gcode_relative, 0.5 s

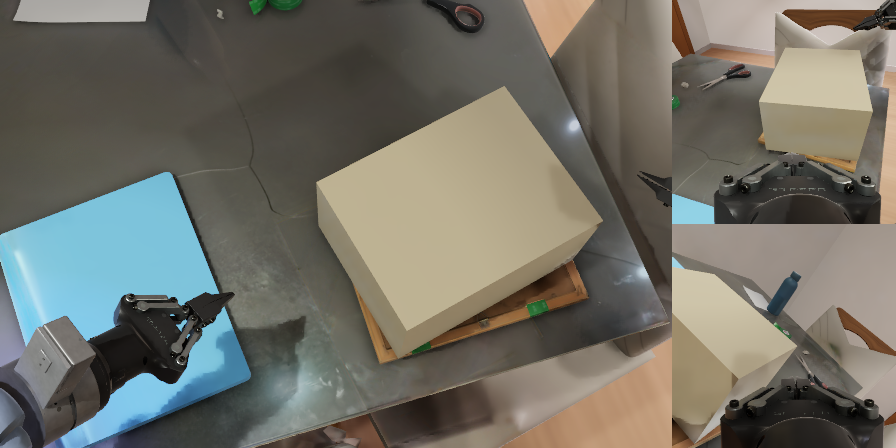R 580 -219 191, 62 73 -30, 73 -40 55, 2. L 414 221 196, 59 -57 -57, -71 -70 -5, 1. Camera 174 93 1028, 37 2 -93, 6 -100 0

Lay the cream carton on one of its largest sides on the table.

T1 G91 G1 X14.5 Y10.7 Z-2.6 A-2.6 B-1.8 C3.9 S0.4
T2 G91 G1 X11.6 Y-22.6 Z-5.0 A0.6 B-0.6 C-2.6 S0.4
